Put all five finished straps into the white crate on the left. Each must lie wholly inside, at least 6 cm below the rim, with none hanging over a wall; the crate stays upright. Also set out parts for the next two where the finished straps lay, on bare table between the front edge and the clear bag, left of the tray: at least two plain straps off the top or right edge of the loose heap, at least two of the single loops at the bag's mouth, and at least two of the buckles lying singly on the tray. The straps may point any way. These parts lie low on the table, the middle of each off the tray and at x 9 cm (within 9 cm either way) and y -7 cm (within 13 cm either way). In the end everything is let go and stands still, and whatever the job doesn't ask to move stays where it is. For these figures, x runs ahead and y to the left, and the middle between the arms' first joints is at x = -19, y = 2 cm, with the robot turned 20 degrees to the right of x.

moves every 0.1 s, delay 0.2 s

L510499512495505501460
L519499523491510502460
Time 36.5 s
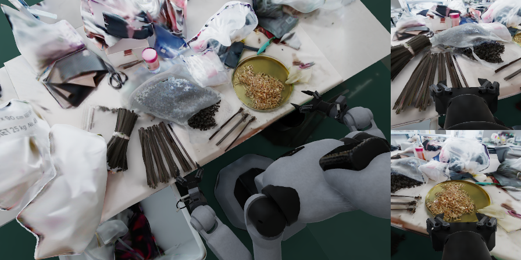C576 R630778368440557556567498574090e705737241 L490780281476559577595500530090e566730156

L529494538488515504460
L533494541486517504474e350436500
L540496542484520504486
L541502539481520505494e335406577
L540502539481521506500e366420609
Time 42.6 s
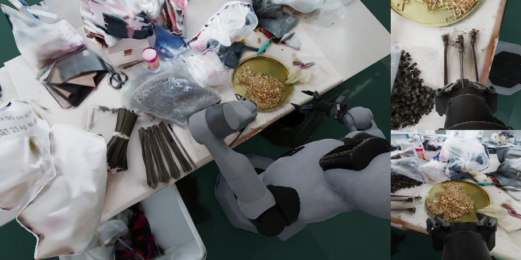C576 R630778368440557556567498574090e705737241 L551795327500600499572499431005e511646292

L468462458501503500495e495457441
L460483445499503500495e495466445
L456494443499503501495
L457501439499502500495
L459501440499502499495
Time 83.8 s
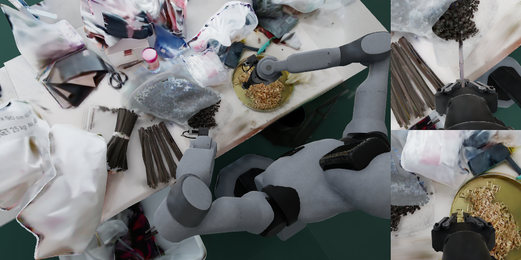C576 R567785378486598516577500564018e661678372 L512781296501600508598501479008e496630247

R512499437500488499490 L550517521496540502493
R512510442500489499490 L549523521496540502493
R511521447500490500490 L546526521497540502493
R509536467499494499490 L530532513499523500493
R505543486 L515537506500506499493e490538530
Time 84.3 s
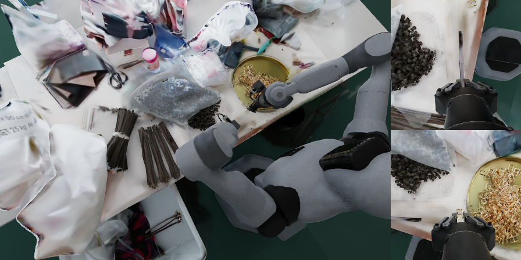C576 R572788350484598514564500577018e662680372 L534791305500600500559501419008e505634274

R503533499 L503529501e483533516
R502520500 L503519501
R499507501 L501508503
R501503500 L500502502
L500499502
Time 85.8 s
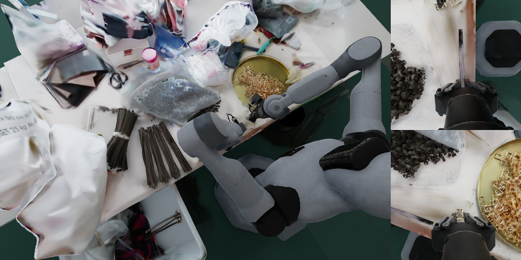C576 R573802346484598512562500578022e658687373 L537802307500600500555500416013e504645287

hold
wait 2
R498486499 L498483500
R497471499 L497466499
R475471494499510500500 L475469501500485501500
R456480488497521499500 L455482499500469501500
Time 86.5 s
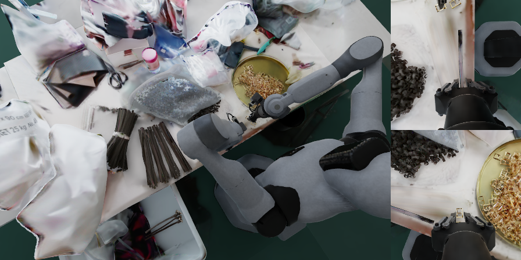C576 R573797346485598512563500578023e654687373 L537796307501600500555499416019e503642282

R442490484495524498500 L439494498500461501500
R441497485495526497500e443546499 L435498499500461501500e487495474
R440500485495527497500e448567493 L433500498500460501500e493495481
R439502479492527498500 L432499499500460502500
R440504481492527499500 L431500499500460502500
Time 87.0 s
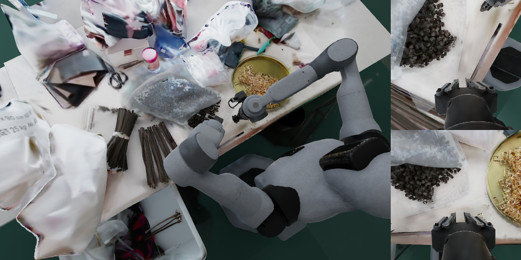C576 R549792338495599509590500544023e632695372 L512792306501600500594499465019e496637267

R444509483493527498500 L432500499500460501500
R461512489495520498500 L433502498500460501500e495504497
R474512493497513498500 L433504497500461501500e497506504
R489508498498507499500 L447506497500471502500
R496503498 L462508497499480502500
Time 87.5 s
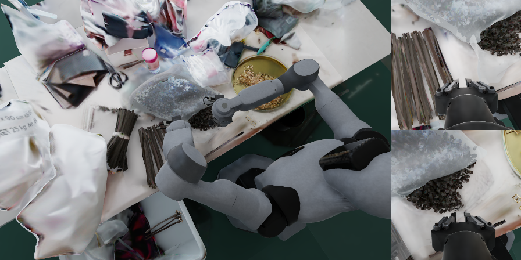C576 R526795331499600501600500508023e612713364 L481792305502600501593498536019e492638261

L483506498499491501500
L492502498
L498500498
L499500498
L499500498
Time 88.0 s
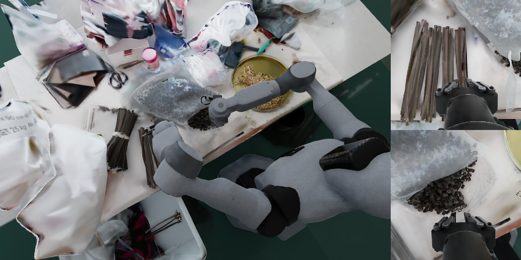C576 R525796331500600500600500506023e610715363 L472794305500600500586500551019e491641263

L499500498
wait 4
R501502500 L500502499
R501504499 L499504499
R502506499 L499505498
R502507500 L499506499
R502507500 L499505500
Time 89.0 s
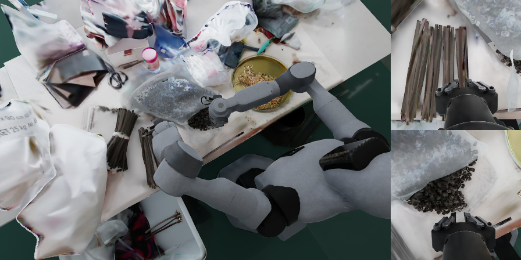C576 R525797330499600500600501506023e611715363 L471795304500600500586500551019e490641263

R502506501 L500505500
R501506501 L500505501
R501507501 L500506501e501503507
R501507501 L500505502e502503507
R501507500 L499505501
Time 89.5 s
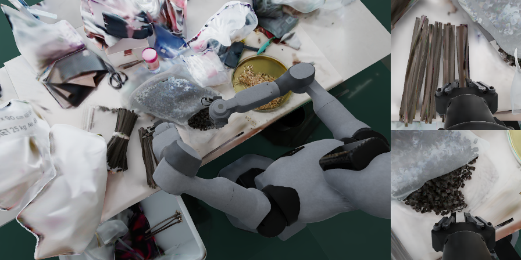C576 R525800330499600500600501505023e611716362 L471798304500600500586500551019e490643264

R501506501 L499505501
R501506500e498497500 L500505501
R500504500e497496500 L500505502
L500506502
L500500500
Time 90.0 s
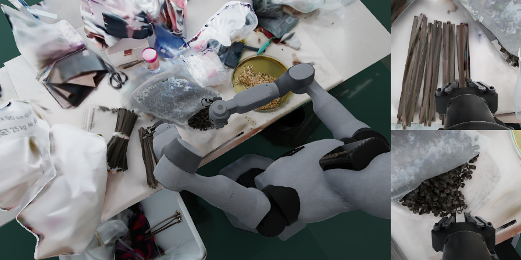C576 R525803330499600499600501505023e611717362 L471799303500600500586501551019e490644266

L500500500
L500499500
hold
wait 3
R500500500500500500478 L500502500500500500480
R500500500500500500478 L500503500500500500480
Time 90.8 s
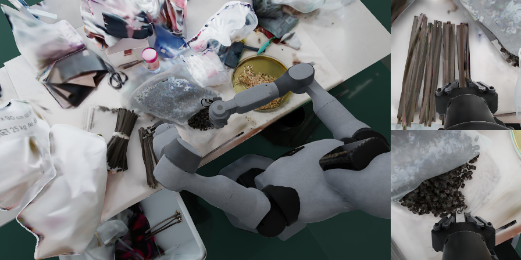C576 R525803330500600500600500506023e610716362 L471799303499600500586501551019e490644266

R500500500500500500486 L500502500499500500489
R500500500500500500488 L500502500500500500493
R500500500500500500488 L500502500500500500493
R500500500500500500488 L500501500500500500493
hold
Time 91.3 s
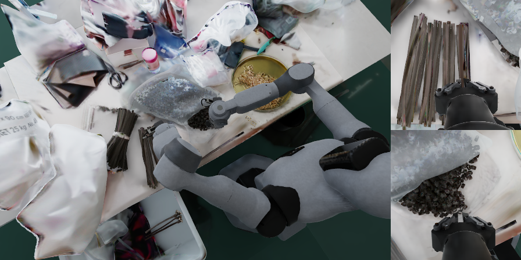C576 R525803330500600500600500506013e611716362 L471800303500600500586500551008e490643265

R501484500 L502485497
R502468501 L504468495
R520469512 L514459481503503501493
R541480523 L523460467505505503493
R555492529 L536471452506507502493
R555495527 L542479450508509503493
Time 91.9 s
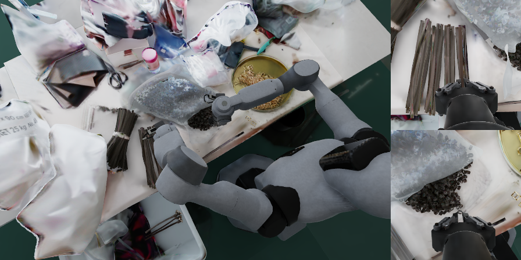C576 R531794334500600500600500505013e617714365 L474788299498600503587501549008e494635257

R556499527 L552489467504519501493
R556501527 L559493489500529500493
R539515518 L558498516498535499493e504498513
R523528509 L559501531497538499493e501504531
R511528500e506497501 L556506538497540499493
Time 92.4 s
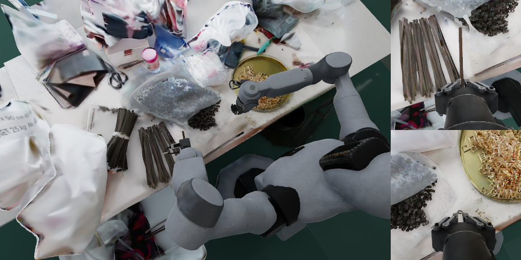C576 R559794350499600500600501505013e645711371 L499780286498599510599501510008e501624243

R506520500e499491502 L554509537496541500493
R502508503 L546514536496541501493
R502503501 L542516535496541502493
L539522533497540503493
L539526533497541502493
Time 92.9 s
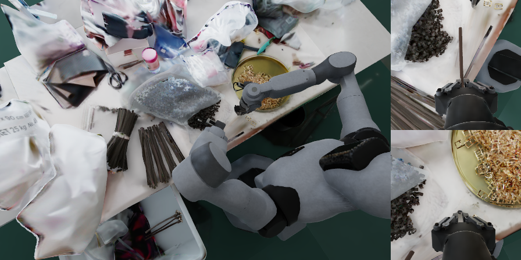C576 R562803350500600500600500506013e649711371 L523785304502600503581500441008e504629266

L527534521498524501493e496537541
L512539512500507500493e479544526
L506531502
L503520501
L501509502
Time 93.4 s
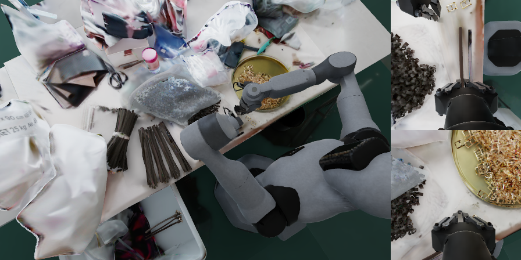C576 R562803350500600500600500506013e649711371 L533800312500600500555500416008e506641285

L501503502e495506500
L500500503e496503499
L500500502
hold
hold
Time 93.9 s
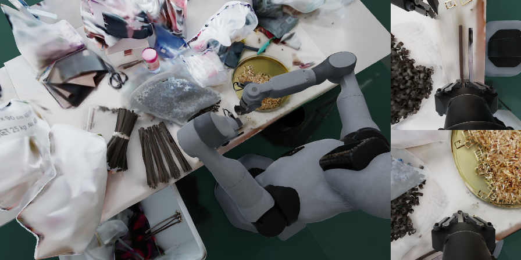C576 R562803350500600500600500506013e649711371 L533803312501600500555500416008e504645287

hold
R499500500500501500532 L500500501500500500515
R499500500500501500532 L501500501500500500515
R500500500500500500527 L500500501500500500512
R500500500500500500509
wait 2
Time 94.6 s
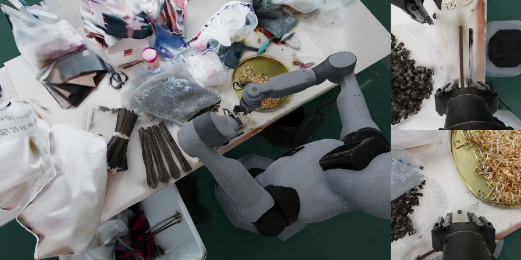C576 R562803350500600500600500505043e649711371 L534803313501600500555500416021e504645286

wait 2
R500484501 L499483500
R501469503 L498467501
R507464519503492502500 L477469516501490501500
R515467534506484502500 L458480527501479501500
R522475548508480502500 L444495535501474501500
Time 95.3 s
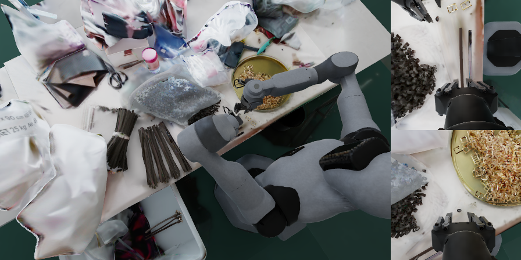C576 R563793353499600501599501510044e653709371 L531794314501600499559499419021e504641282

R522481551509479503500 L442504536501473501500
R524486551509480503500e537462496 L456512525500479501500
R524487549509479502500e534459495 L471514517500486500500e502511513
R521490541507484501500 L487510507500494500500e509503513
R516494527504490501500 L493503503
